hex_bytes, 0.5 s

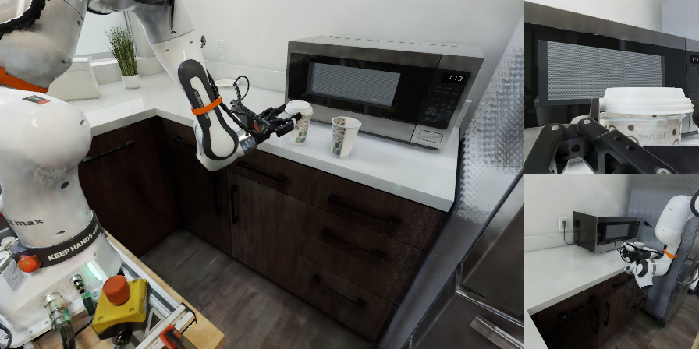R 110 286 830, 84 -38 38, 43 3 -90, 84. Camera 405, 1 55 84, 100 -2 0

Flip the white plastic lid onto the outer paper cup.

7E58048078017EA80432D
